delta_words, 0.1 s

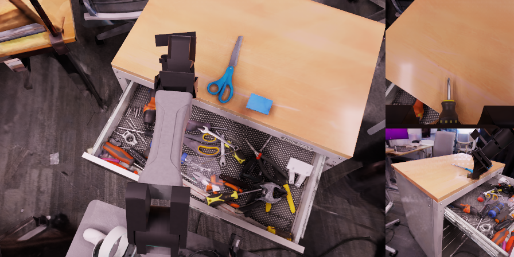R -36 734 388, -8 79 61, 99 1 11, 26. Camera 763, 0 94 34, 100 0 0

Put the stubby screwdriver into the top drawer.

R left 23 up 30 near 60 tipaway 5 cw 5 close 26
